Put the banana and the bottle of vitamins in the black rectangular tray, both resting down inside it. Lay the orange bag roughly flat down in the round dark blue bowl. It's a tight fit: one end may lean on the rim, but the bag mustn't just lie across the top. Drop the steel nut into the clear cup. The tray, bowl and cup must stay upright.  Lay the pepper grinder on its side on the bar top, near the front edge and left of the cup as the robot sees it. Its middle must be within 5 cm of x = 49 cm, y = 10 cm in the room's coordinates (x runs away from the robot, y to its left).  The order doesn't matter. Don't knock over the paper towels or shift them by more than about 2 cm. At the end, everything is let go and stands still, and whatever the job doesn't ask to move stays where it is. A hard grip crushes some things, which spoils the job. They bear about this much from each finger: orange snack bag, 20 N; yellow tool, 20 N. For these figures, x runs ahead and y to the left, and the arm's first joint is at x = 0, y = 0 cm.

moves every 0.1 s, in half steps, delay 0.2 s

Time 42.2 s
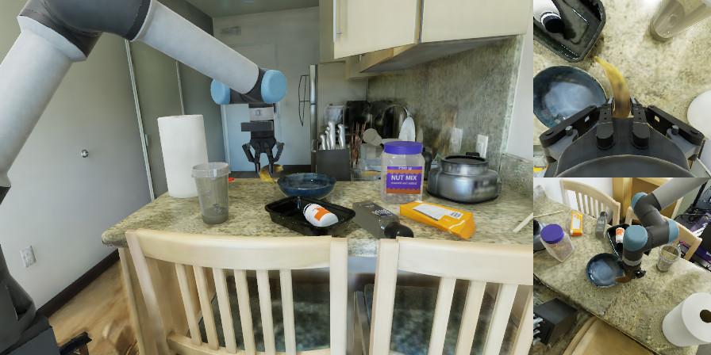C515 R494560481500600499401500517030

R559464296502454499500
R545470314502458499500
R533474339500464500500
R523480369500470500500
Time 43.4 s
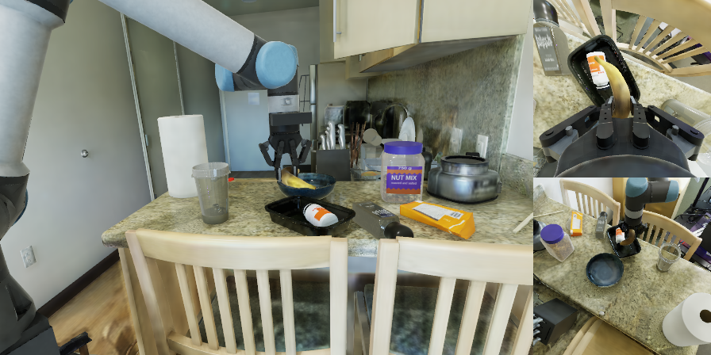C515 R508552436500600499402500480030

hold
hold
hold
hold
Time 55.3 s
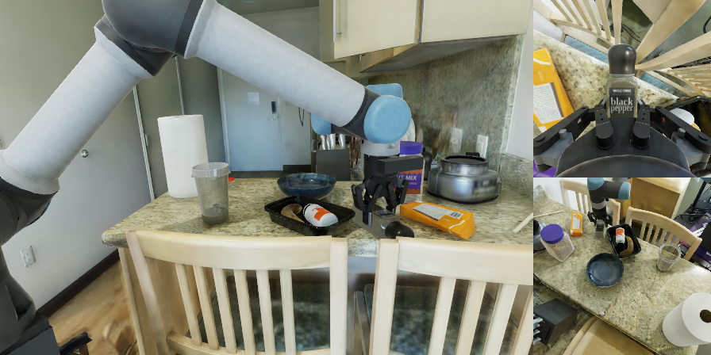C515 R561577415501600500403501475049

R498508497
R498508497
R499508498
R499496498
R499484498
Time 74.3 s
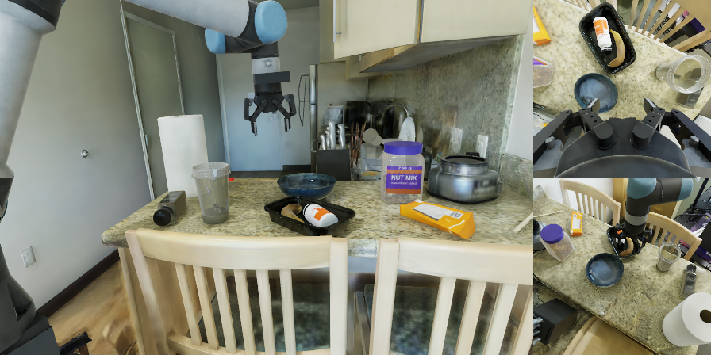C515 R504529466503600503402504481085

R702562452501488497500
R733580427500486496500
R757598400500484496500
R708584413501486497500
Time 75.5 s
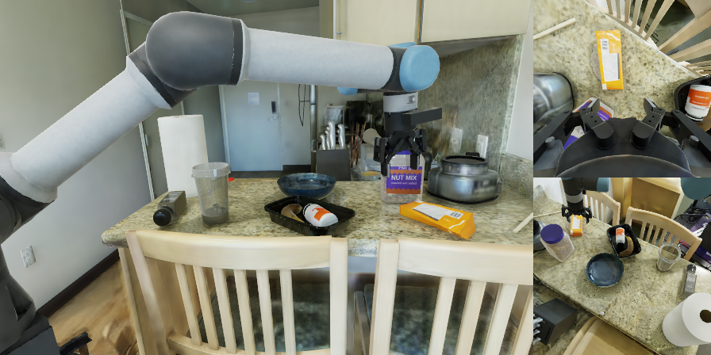C515 R584556435508600504407509464085

R557552437
R531534463
R514522481
R506516491
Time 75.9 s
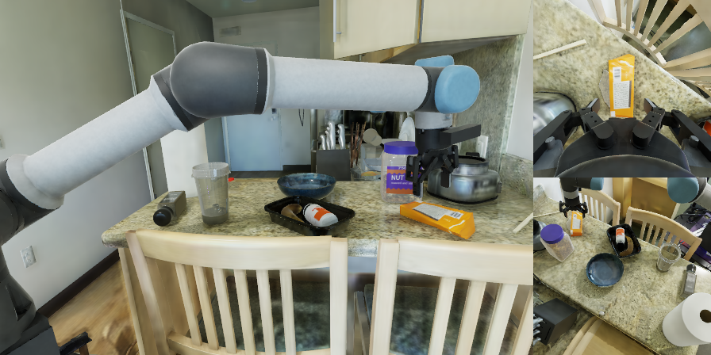C515 R596565423509599504409510460085

R502512496
R502510499
R500506500
hold
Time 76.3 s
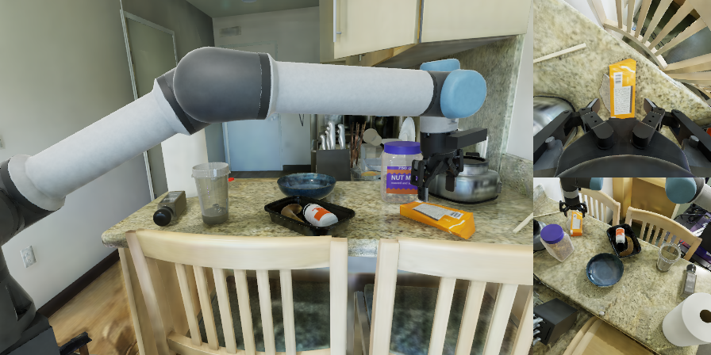C515 R598566422509599504409510460085

hold
hold
hold
R499510503
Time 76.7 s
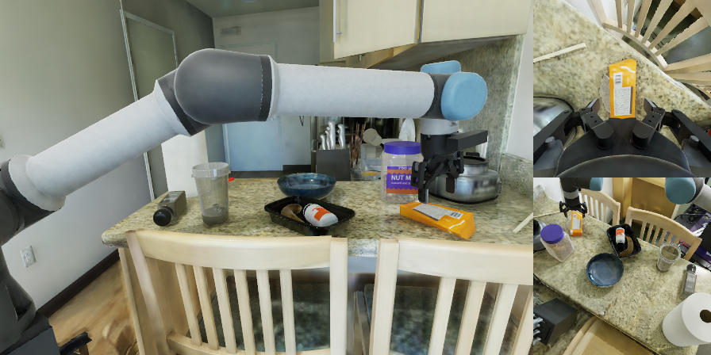C515 R598567422509599504409510460085

R501522502
R502534503
R502544503
R502550503
R502552503
R502554503
R502554503
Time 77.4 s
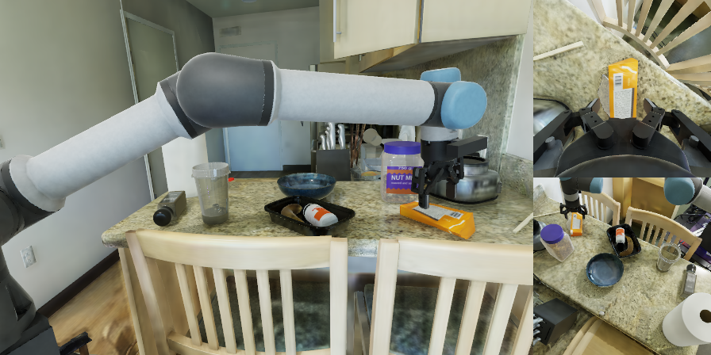C515 R599571422509599504409510460085

R501548502
R499540503
R499530503
R499524503
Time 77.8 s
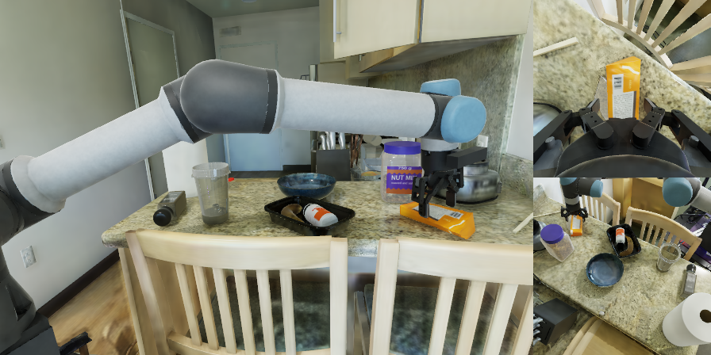C515 R599577422509599504409510460085

R497516502500500500479
R497512502500500500479
R497508502500500500479
R497506502
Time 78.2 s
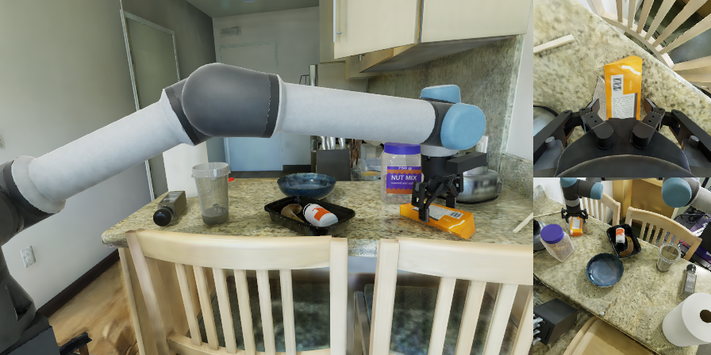C515 R599579422509599504409510460084

R499502503500500500494
hold
hold
hold
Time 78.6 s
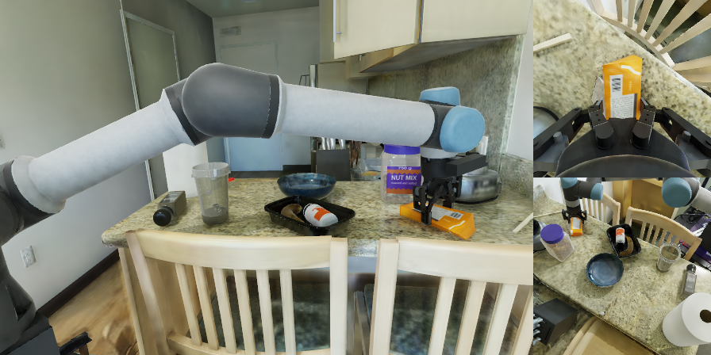C515 R599580422509599504409510460064

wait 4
R499488498
R499476498
R498464497
R496452498
R498444497
R498440497
R498438497
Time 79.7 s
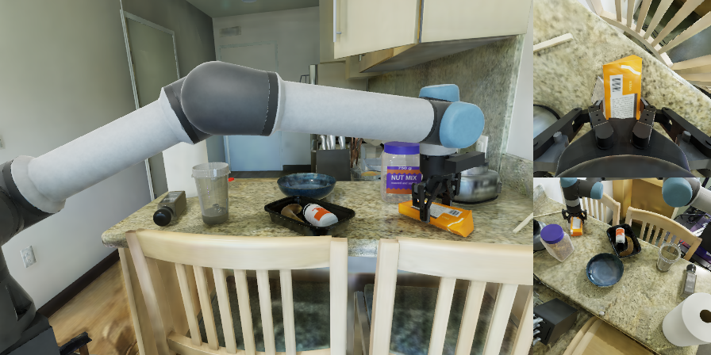C515 R598578422509600504409509460064

R498436497
R501446497
R494448494
R486450493
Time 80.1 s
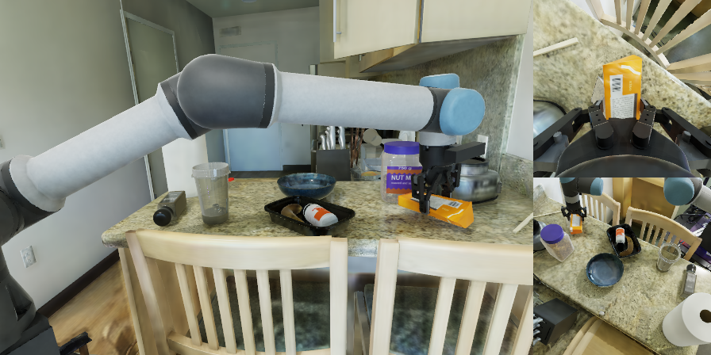C515 R598573422508600504409509460064

R480452491
R474452488
R471454488
R468454487
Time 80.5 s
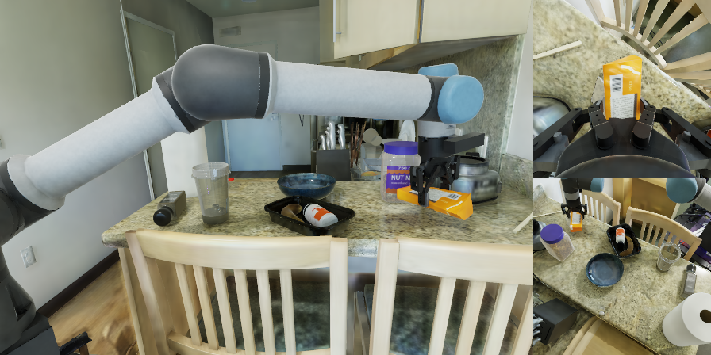C515 R596568422509600504409509460064

R468456487
R467456485
R473462487
R481472489
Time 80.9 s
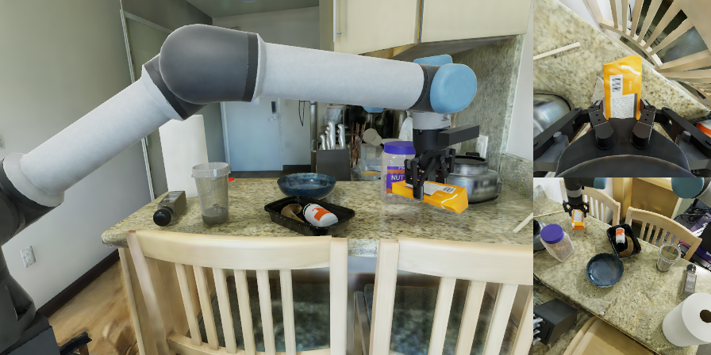C515 R592563421509600504409510460064

R489480490
R497486492
R500488493
R501490494
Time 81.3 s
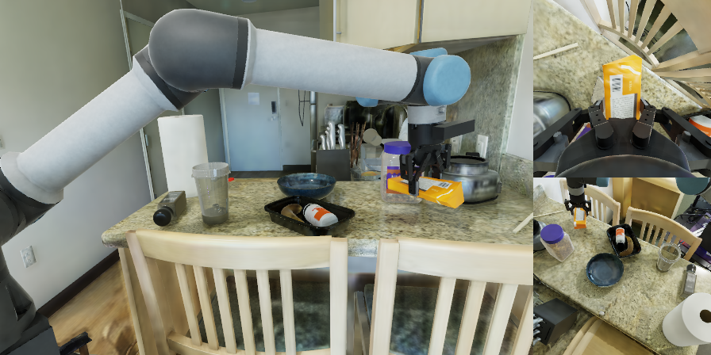C515 R589561420509600504409510460064

R501492494
R502494496
R501496497
hold
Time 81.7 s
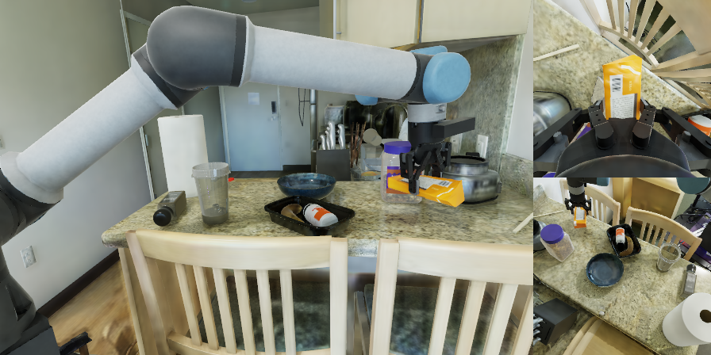C515 R589560420509599504409510460064

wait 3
R482496531497494499500
R427484601487478494500
R348464690474456486500
R357466677476460485500
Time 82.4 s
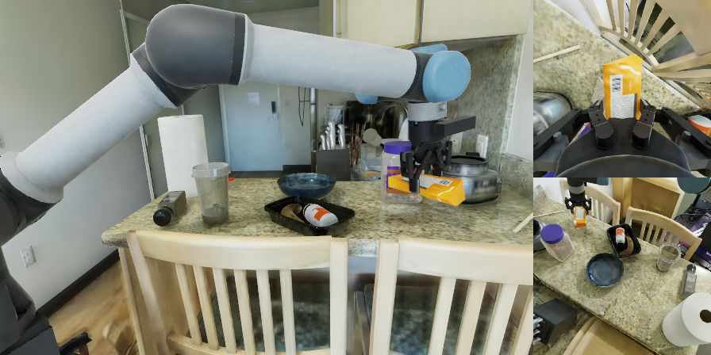C515 R588559421510599503409510459064

R287450728467444478500
R331460674475456483500
R279450696471446476500
R327462646479460482500
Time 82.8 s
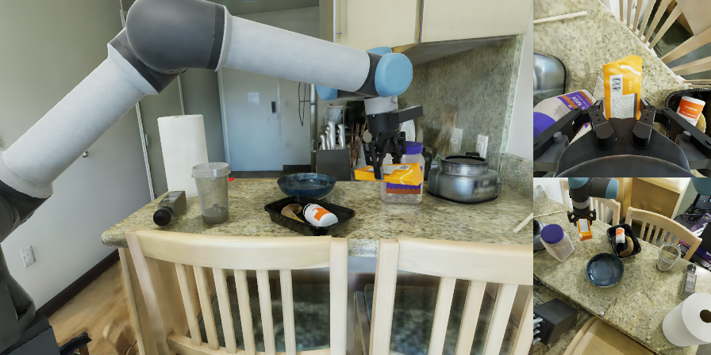C515 R572555442516599496418510443064

R301456649477456479500
R321462621481462481500
R363472587486470485500
R408480556489480490500
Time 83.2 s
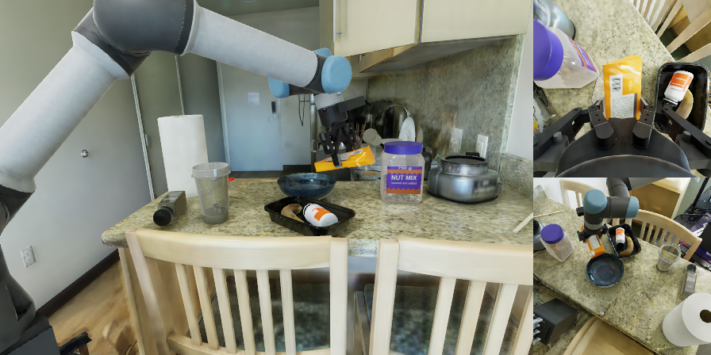C515 R549550462525596490431510428064

R448490531494488494500
R473494517496494498500
R487498509
R493498504
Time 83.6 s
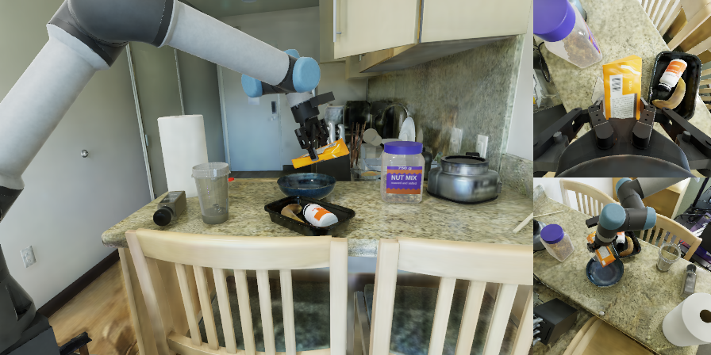C515 R536547470531594488439509421064

R495500503
hold
hold
hold
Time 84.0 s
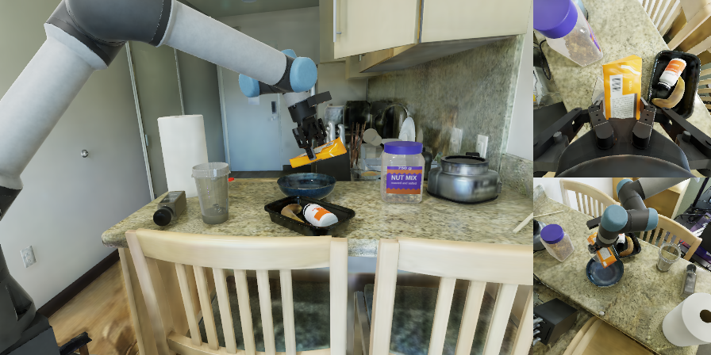C515 R534546471531594487440509420064

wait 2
R500510507
R498518515
R496526524
R495532529
R494534532
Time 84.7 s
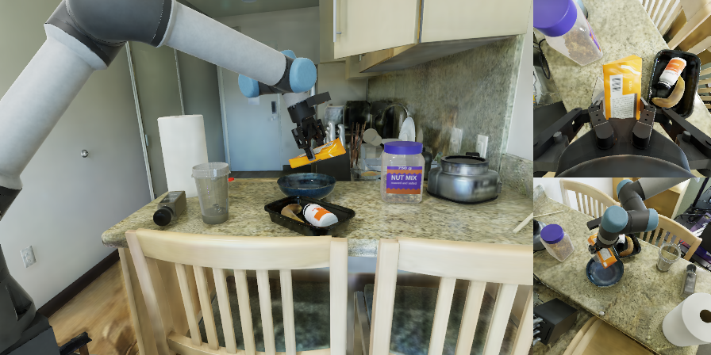C515 R534547471531594487440509420064

R494534535
R493534538
R494532539
R493530538
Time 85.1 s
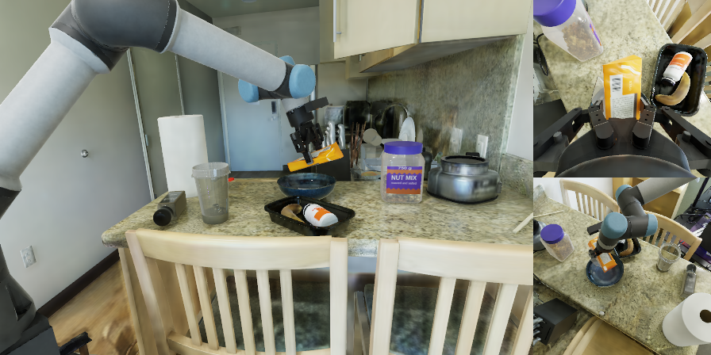C515 R533551475531594487440509420064

R497534528
R498540520
R501546513
R503550508
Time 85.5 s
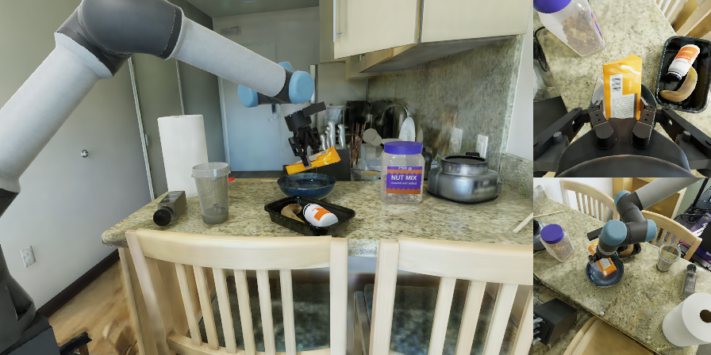C515 R532554478531594487440509420064

R503552505
R501556502
R501558502
R500558500
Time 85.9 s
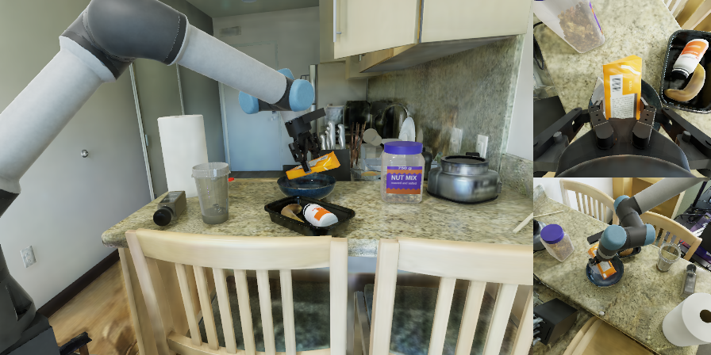C515 R532559480531594487440509420064

R500552500
R498544501
R498534501
R498526501
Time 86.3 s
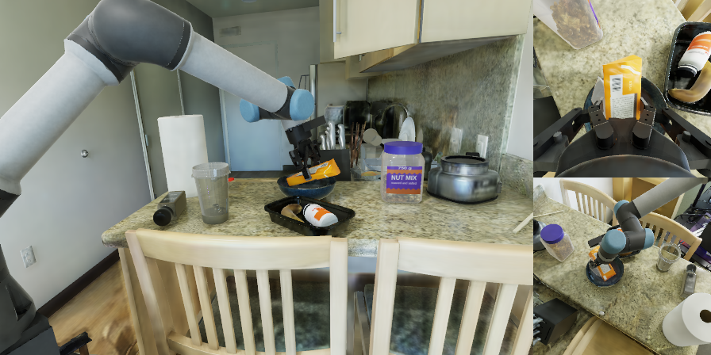C515 R532565480531594488440509420064

R500520500500500500513
R500516500500500500513
R500512500500500500513
R500508500500500500512
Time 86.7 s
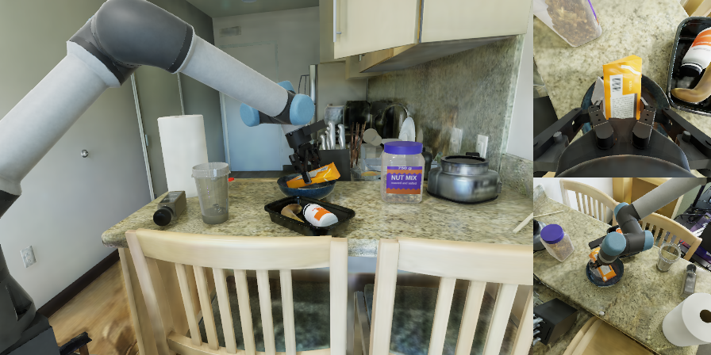C515 R532567480531594488440509420064

R500506500
R499504498
hold
hold
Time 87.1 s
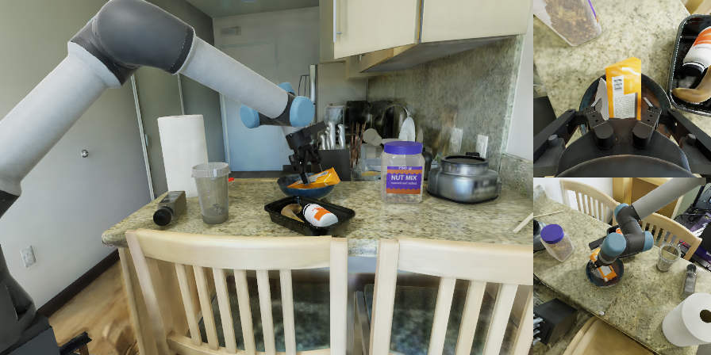C515 R532568480532594488440510420077

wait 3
R498486501
R497474502
R495462503
R493452504
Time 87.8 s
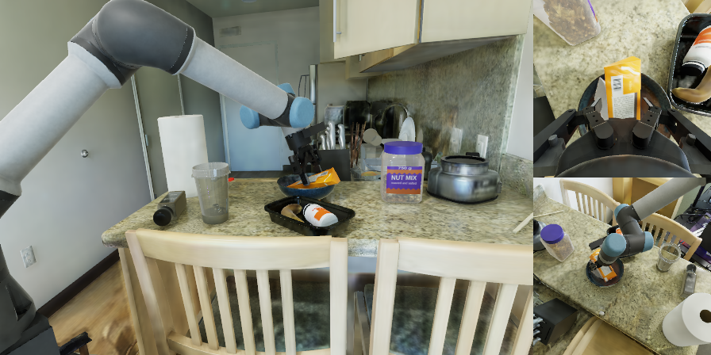C515 R532569480531594487440509420077

R494444506
R494440506
R495438508
R495436508
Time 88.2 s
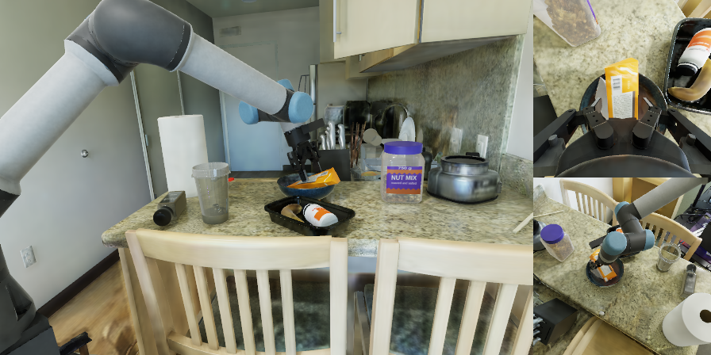C515 R531565480531594487440508420077

R497444507
R497444507
R497444507
R495442508
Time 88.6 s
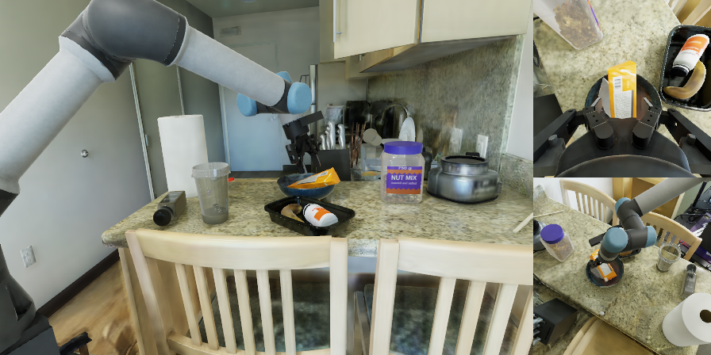C515 R530560480531594487440508420077

R495438508
R494436506
R494436506
R494436506
